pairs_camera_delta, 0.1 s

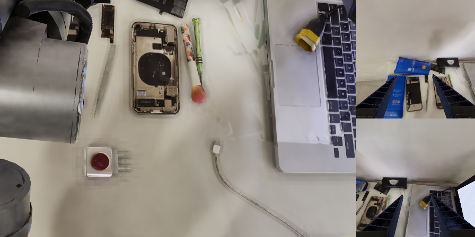R 245 -174 645, -31 -61 73, 94 -8 33, 64. L -147 -174 537, -8 -58 81, 99 0 11, 84. Camera 708, 26 -23 -94

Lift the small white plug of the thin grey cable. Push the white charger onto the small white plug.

R: position x=-23 y=+18 z=+12 rotation rx=-2.7 ry=+0.5 rz=+0.1 grip=-18 | L: position x=+1 y=+21 z=+23 rotation rx=-4.0 ry=+4.5 rz=-7.1 grip=-11
